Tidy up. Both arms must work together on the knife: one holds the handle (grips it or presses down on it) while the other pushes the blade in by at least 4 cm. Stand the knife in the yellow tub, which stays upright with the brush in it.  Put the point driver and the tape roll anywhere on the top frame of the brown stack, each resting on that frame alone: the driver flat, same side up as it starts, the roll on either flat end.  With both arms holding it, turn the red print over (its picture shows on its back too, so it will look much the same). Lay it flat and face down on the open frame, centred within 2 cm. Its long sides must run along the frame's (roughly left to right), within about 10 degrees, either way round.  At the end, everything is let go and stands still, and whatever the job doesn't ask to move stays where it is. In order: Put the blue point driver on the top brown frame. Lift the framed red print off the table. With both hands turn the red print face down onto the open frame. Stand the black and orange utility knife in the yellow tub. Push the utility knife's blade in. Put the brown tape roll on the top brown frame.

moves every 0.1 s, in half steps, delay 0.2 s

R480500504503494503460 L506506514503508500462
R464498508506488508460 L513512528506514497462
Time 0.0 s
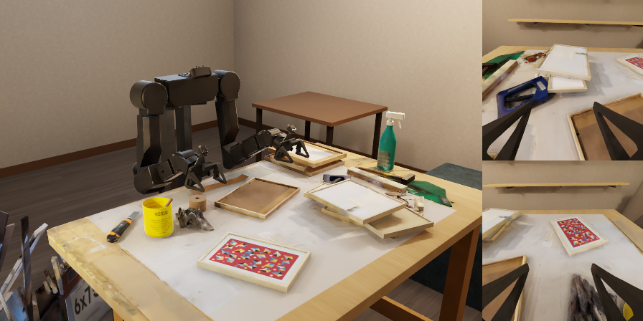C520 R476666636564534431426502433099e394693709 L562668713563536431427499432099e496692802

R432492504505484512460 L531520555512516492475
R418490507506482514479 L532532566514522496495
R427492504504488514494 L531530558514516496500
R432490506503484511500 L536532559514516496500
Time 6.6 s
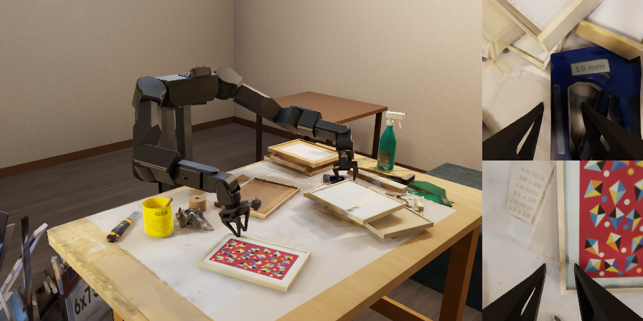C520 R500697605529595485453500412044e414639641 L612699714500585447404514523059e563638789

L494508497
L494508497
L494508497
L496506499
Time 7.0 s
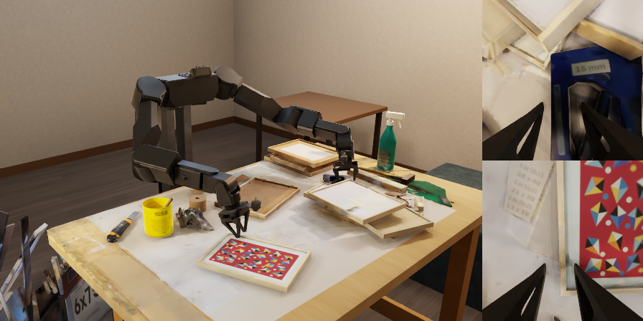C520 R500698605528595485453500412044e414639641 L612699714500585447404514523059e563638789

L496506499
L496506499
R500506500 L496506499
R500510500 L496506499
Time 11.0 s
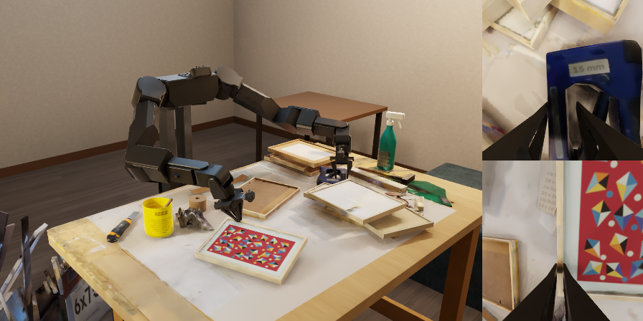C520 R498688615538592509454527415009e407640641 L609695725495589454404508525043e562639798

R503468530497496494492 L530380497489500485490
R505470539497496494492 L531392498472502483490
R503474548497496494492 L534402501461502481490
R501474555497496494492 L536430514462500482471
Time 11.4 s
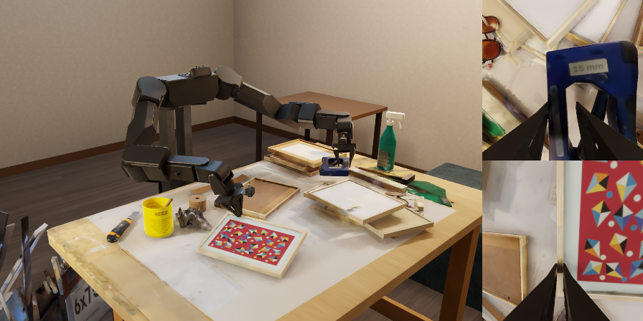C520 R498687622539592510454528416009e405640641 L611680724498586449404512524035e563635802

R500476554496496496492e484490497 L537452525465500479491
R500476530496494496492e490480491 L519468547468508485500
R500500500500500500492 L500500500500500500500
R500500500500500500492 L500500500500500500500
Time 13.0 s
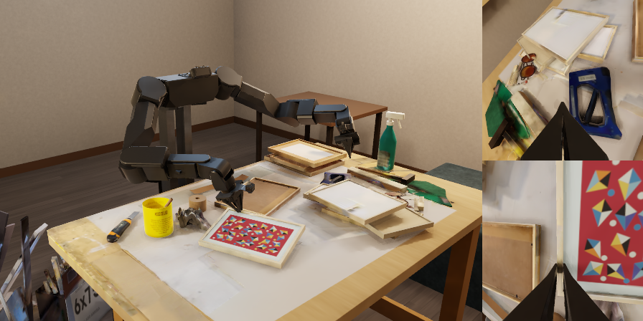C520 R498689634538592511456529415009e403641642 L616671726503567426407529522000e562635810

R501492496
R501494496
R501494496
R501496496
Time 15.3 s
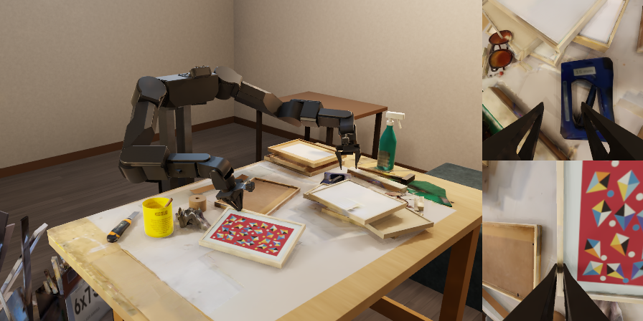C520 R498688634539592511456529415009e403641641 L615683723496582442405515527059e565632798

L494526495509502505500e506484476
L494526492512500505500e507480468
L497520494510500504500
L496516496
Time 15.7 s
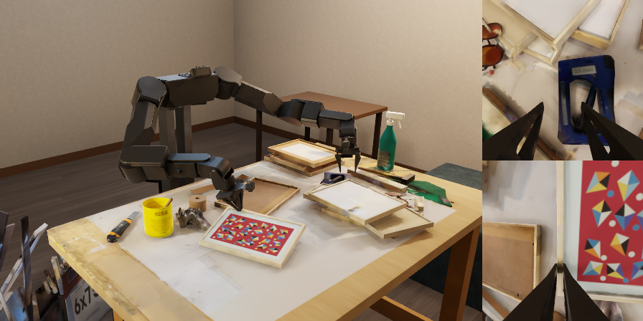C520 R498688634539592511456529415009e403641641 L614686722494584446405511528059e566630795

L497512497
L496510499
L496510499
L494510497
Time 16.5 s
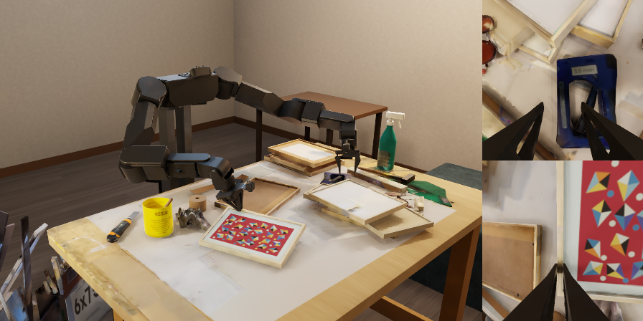C520 R498688634539592511456529415009e403641641 L613689721493586449405509528059e566629793

hold
hold
L494516495
L487530488503500503500
L484526488
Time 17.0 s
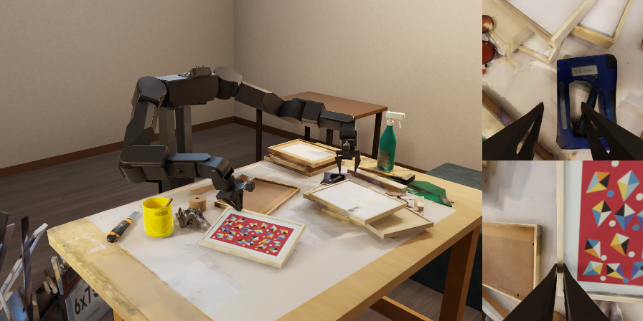C520 R498688634539592511456529415009e403641641 L614689721493586449404509528059e566629792

L487518494
L497508503
L499518507e501496496
L500530508
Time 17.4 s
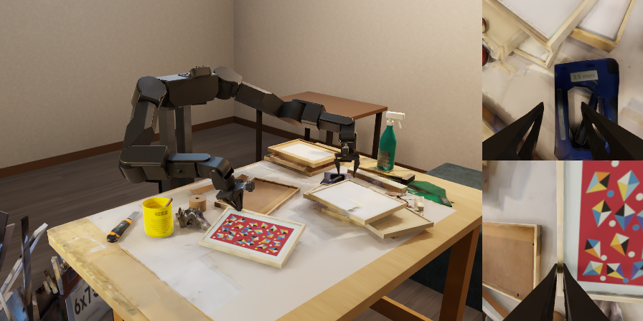C520 R498688634539592511456529415009e403641641 L612691718492586449405508529059e566630790

L501534511
L502528510
L497520500
L497516497
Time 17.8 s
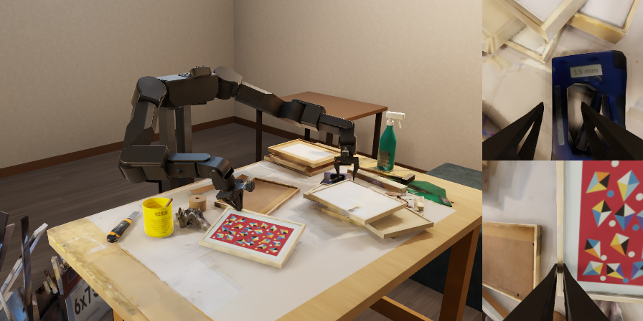C520 R498688634539592511456529415009e403641641 L612696720492586450404508528059e566629789

L497516500
L500516500
L500516500
L499514499
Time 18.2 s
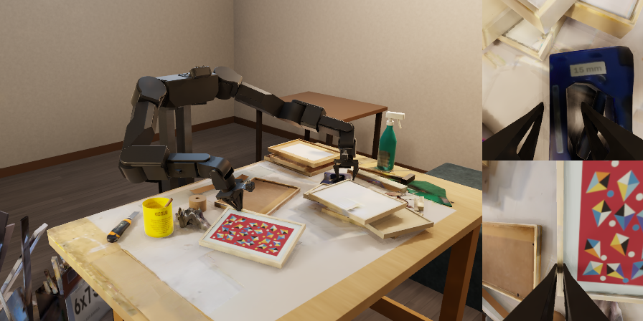C520 R498688634539592511456529415009e403641641 L612699720492586450404508529059e566629788

L497510500
L496508502
L496508502
L496506499
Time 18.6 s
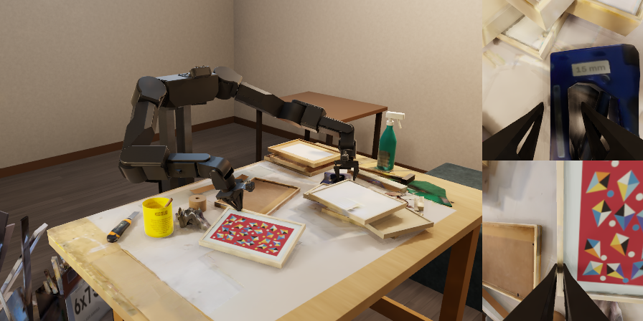C520 R498688634539592511456529415009e403641641 L612700720492586449404508528059e566629787

L496504499
L496504499
L499502499e501494493
Le501494493
L500502506
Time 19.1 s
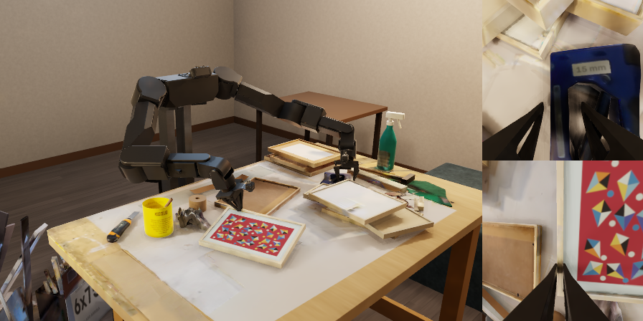C520 R498688634539592511456529415009e403641641 L612700719492586449404508528059e566629786

L502500504
hold
L502500504
L502500504
hold
L500500503499500501460
L500500503499500501460
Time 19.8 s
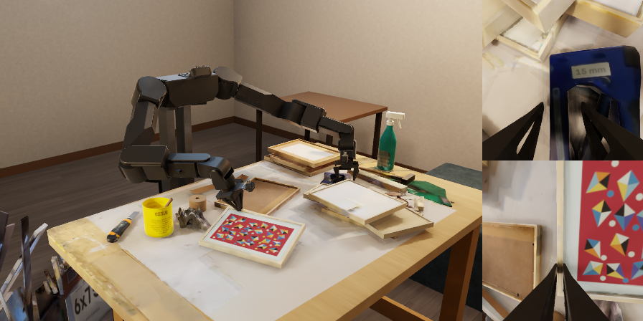C520 R498688634539592511456529415009e403641641 L612700719492586449405508529059e566629786

L504498501500500500460
L504498501501500499460
L503502503501498499460
L501500501500500500460
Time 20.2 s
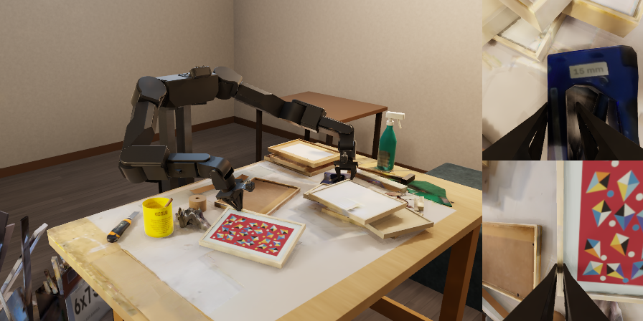C520 R498688634539592511456529415009e403641641 L611700719491586449405507529043e566628786

hold
hold
hold
hold
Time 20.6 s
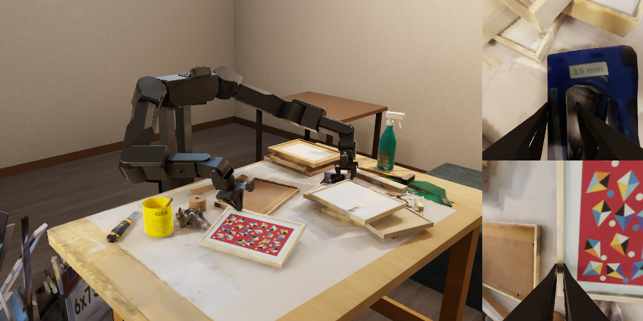C520 R498688634539592511456529415009e403641641 L611700719491586449405507529043e566628785

L503494508
L504488517
L505474521
L507464525
L505450507493500499490
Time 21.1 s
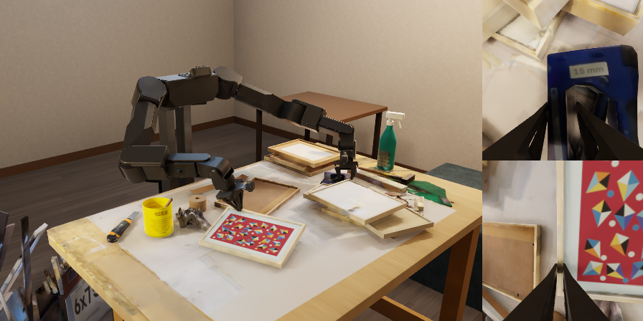C520 R498688634539592511456529415009e403641641 L612700721491587451405506529043e566628787

L499440486490504499490
L496444469486506498490
L498456466487504496490
L500462473489504498490
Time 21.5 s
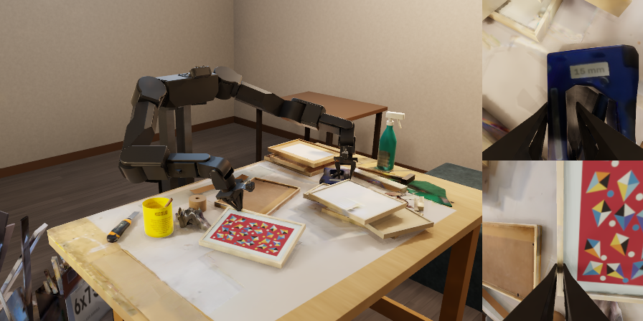C520 R498688634539592511456529415009e403641641 L612698728491589455404504527043e566628792

L499470477490504499490
L500470479490504499490
L502470480491502498490
L503474484493502496490
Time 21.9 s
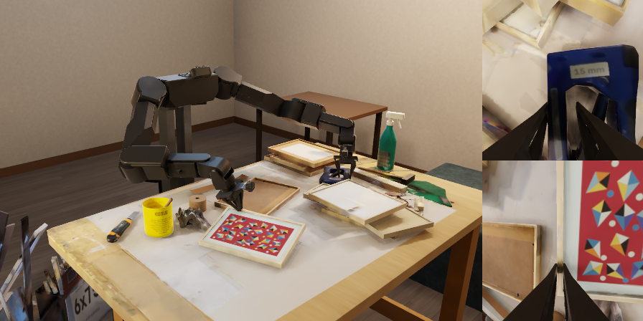C520 R498688634539592511456529415009e403641641 L612696726491588454404505528043e566628793

L501478484490502499490
L501490493
L501496499
hold
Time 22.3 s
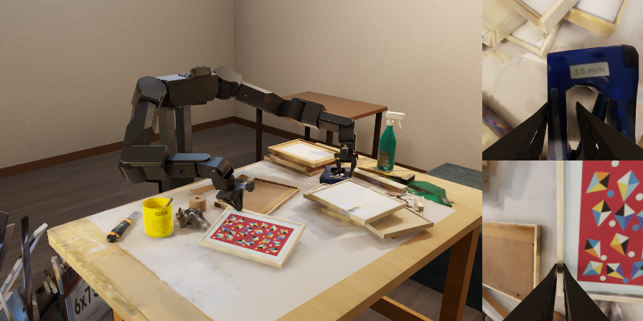C520 R498688634539592511456529415009e403641641 L612693724491586450404507529043e566628793

hold
hold
R500488494499500499492 L500476500
R499474489496500496492 L500450500
R499476489 L501426496
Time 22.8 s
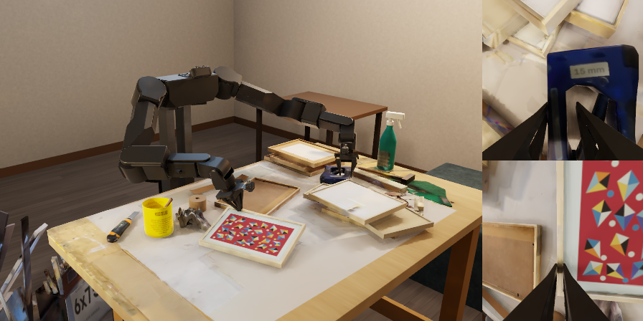C520 R498688634539592511456529415009e403641641 L612693724491586450404507529043e566628793

R503480494 L504420498
R506488503 L504430496
R506490505e501484493 L507434504487498491490
R504490504e501482493 L508434515477496484490
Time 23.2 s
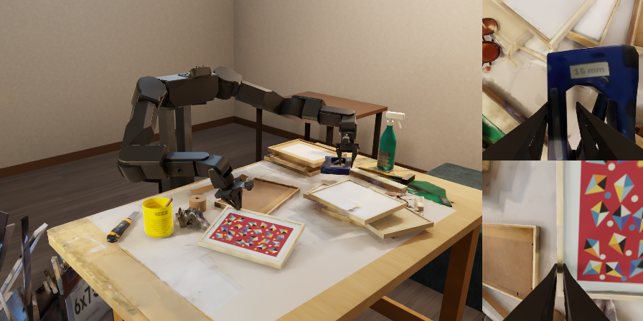C520 R498686632539591510456528415009e402639641 L612680724491587451404506528043e567626798

R500492503 L506454535472498480490e485502594
R502500507 L508480542471496479490e479508592
R502502507 L497498557475504480490
R502502507 L485496562474510482490
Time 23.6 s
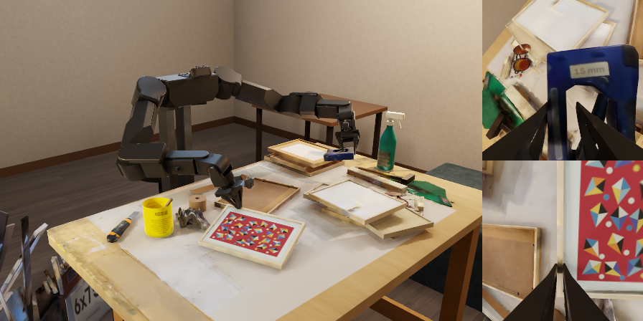C520 R498685632540591509456528415009e402638640 L615668726500578437405519523043e565625809

R502502504 L491498546485506489490
R502502504 L484500550501512496490
L476504551506520500490
Re501488496 L474510562510522501490
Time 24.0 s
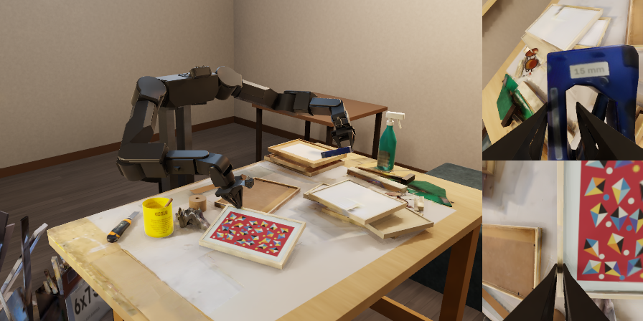C520 R498685632541591509456528414009e402637640 L615667739507566426409535523043e560625825

Re501486496 L478518575519520503490
L473518572522524506490
L481508542513518504490
L482506541513516504490
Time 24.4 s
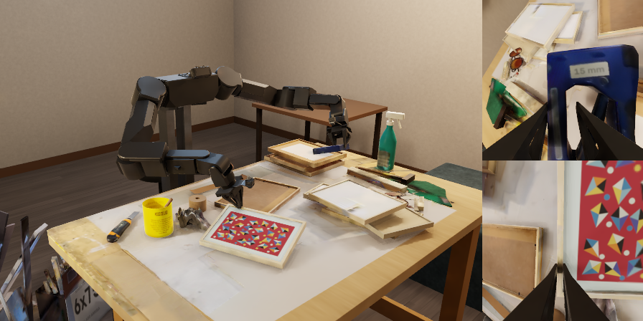C520 R499685633541591509457528414009e402636640 L609669751492573432414530541043e560620830

L470512557519524506490
L477512549517518505490e502456507
L477512552519518503490e502456507
L468512557519524506490
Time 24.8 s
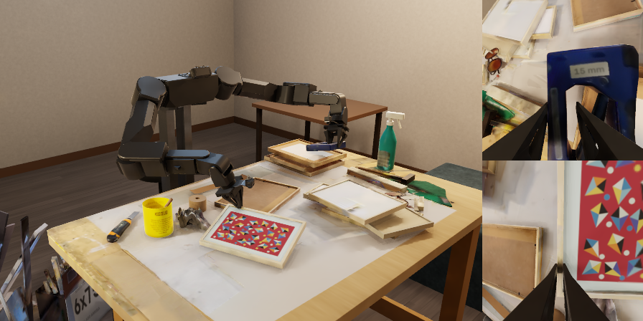C520 R499685633540591509457528414009e402636639 L604671761481579441421523556043e560614831

L476518551517518505490
L478524545514514505490
L482528538513516504490
L479532541514514505490
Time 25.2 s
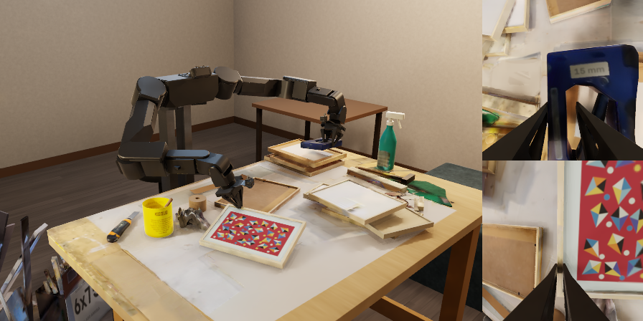C520 R499685633541591509457528414009e402636639 L600672770471583453429514569043e560607832

L483528536513510504490
L491524522507504501490
L498526511
Re501490496 L496528507
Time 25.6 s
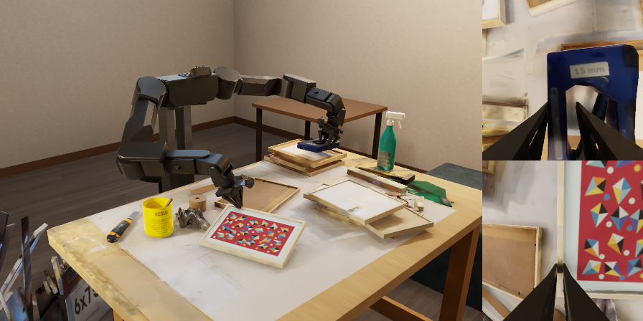C520 R499685633541591509457528414009e402636639 L597676775466586462435509576043e560606832

Re501488496 L495528509
L497528506e504500490
L499526504e505500488
L503526511
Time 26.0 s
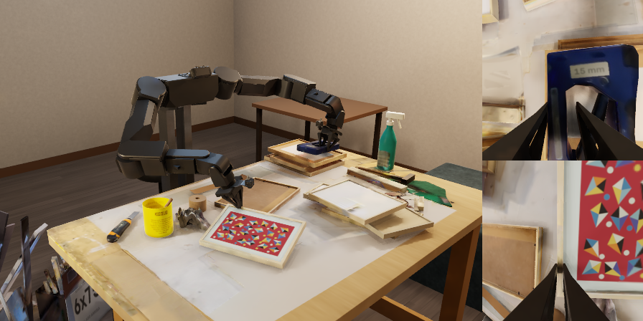C520 R498685633540591509457528414009e402634639 L596679776466586462436509577043e560606832

L503522508
L500518508503498506490
L498516509503498506490
L502518510504498501490
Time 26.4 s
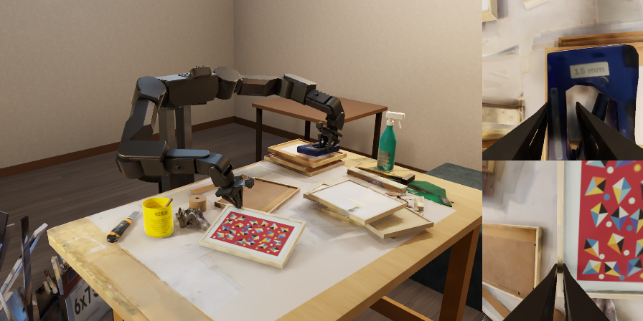C520 R498685633540591509457528414009e402634639 L597681776466586461436510577043e561606831

L502512507
L500512506
L497512506
L497510503
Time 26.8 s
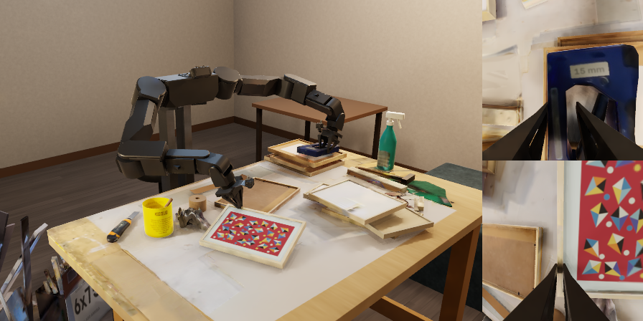C520 R498685633540591509457528414009e402634639 L597682776466586462437509577043e561606831

L499506501
hold
hold
hold
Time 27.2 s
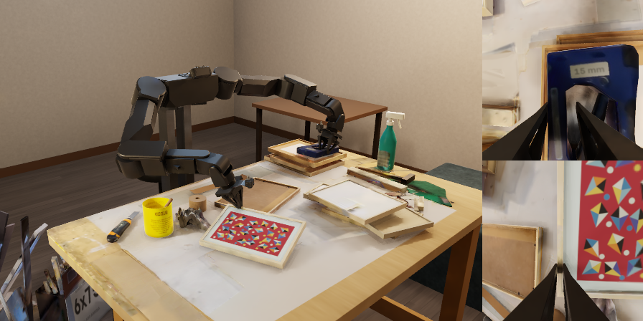C520 R498685633540591509457528414009e402634639 L597683777465586462436508576043e561606830

L500510500
L500518500
L497522500
L499522499
L500516500
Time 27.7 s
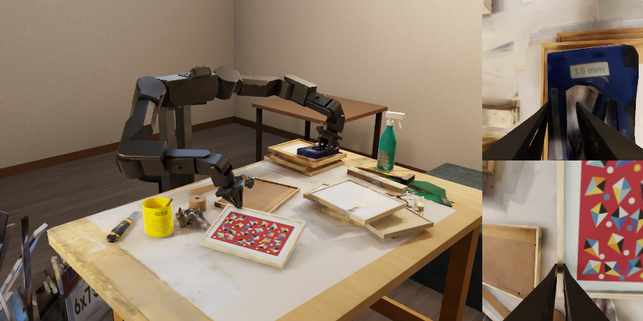C520 R498685633540591509457528414009e402634639 L597685777466586462436508576043e561607830

L497514500
L497512500501500501514
L496512499501500501514
L497512500503500500513
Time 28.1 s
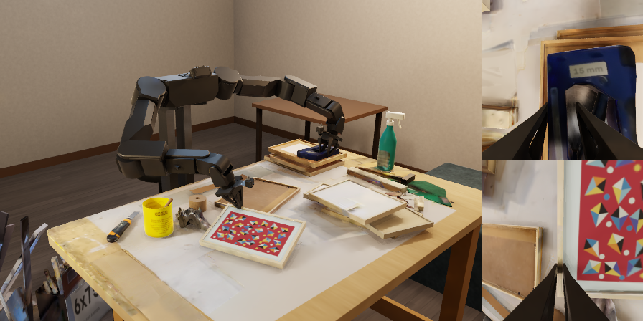C520 R498685633540591509457528414009e402634639 L597686777466586461436509576043e561608830

L497508500
L499506501
L497506500
L496506502
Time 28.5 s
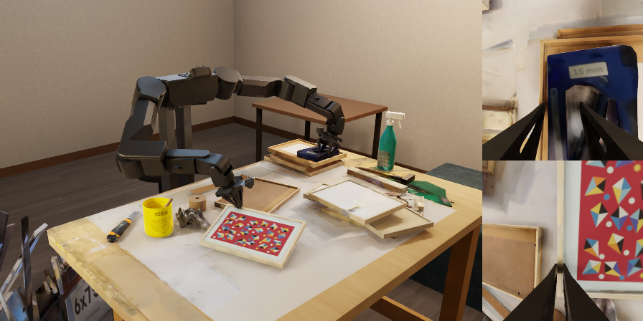C520 R498685632540591509457528414009e402634639 L597687776466586462435508576054e561608829

L497506500
L496506502
L506482508
L514460518
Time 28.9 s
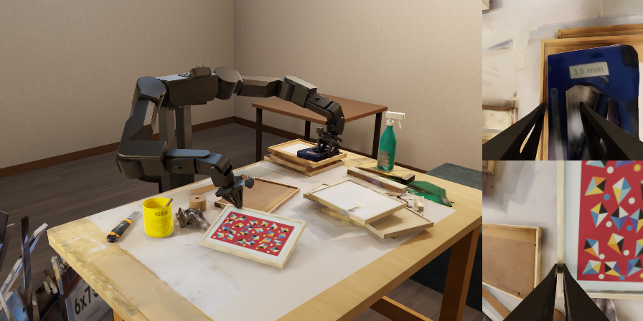C520 R498685632540591509457528414009e402634639 L597687776466586461435509576054e561608829

L508448494495496506500
L498440463485488514500
L486458444482488516500
L482474433482490514500
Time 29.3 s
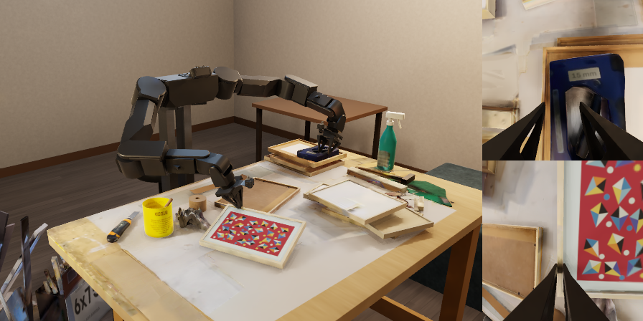C520 R498685632540591509457528414009e402634639 L596682776461583460434505575054e562607829

L475484426481492515500
L484492456488496511500
L487492461491494510500
L483488450488490513500
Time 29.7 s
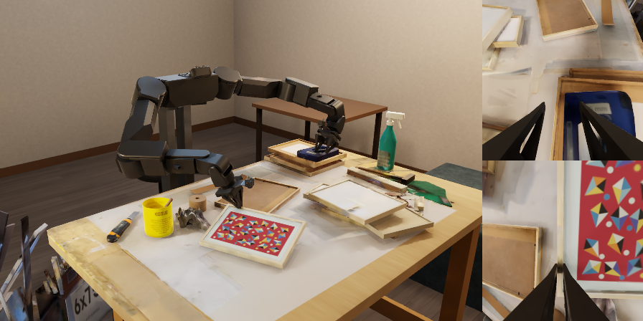C520 R498685632540591509457528414009e402634639 L590678763454572448429505570054e563609826

L475490432484490515500e506512481
L483492453489494509500e506500484
L490498469496496507500
L485486451488490513500
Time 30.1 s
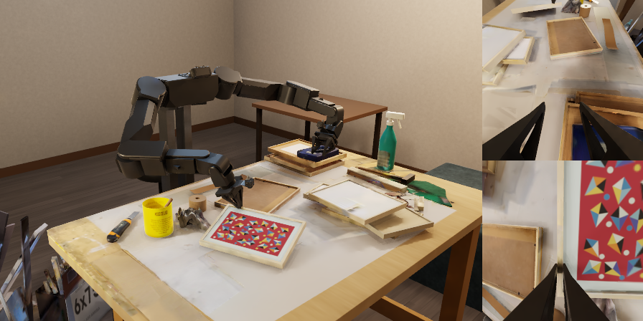C520 R498685632540591509457528414009e402634639 L584677751449561439425503566054e563613824

L477490436485490516500
L484496458491494510500
L487494461489494509500
L485486448485490514500e503504484
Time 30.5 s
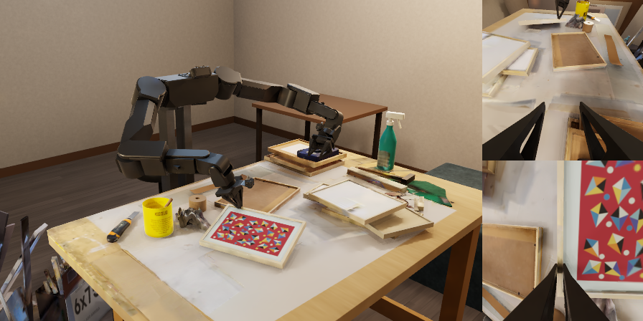C520 R498685632540591509457528414009e402634639 L579676741447552434422499562054e564616820

L477492439487490515500e506508476
L480504463496498510500
L481494459492496509500
L479494449491492513500
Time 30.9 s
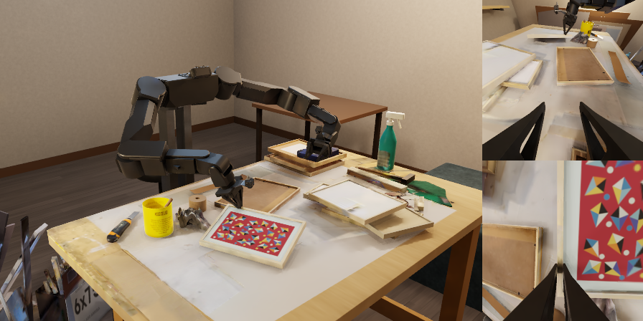C520 R498685632540591509457528414009e402634639 L575675731446540426418496557054e565619817

L463496440488494516500
L467504456493498510500
L464500462496500510500
L466492448494494516500
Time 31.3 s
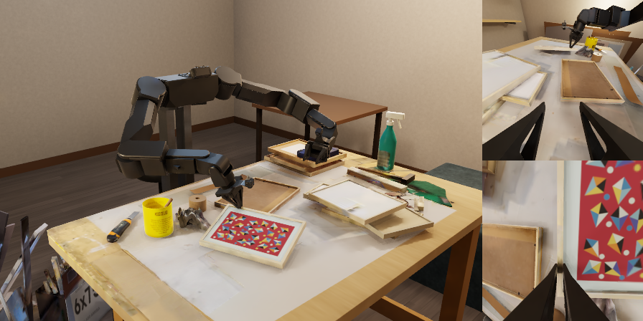C520 R498685632540591509457528414009e402634639 L571674720448529420415492552054e565623813

L456498439494496516500
L457502456495500512500
L458500460498500511500
L462496452499494516500
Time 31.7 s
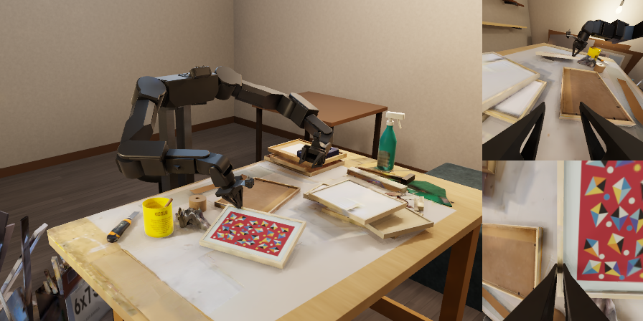C520 R498685632540591509457528414009e402634639 L565674710450521416414485548054e565627808

L452498440498494517500
L451498456496502513500
L454500461501502511500
L465500452504492514500
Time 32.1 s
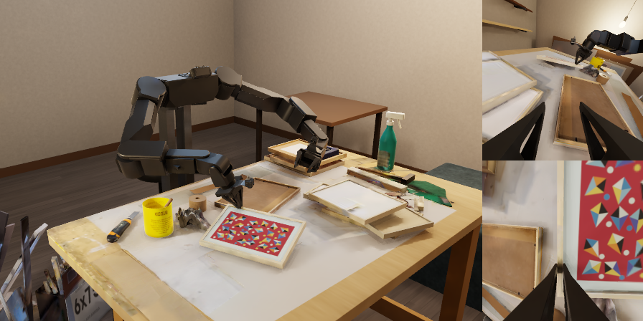C520 R498685632540591509457528414009e402634639 L559674700453514413413476543054e565631804

L450500445504494517500e492532476
L447498460501502514500e492530479
L452490457498498514500
L468488449504492514500
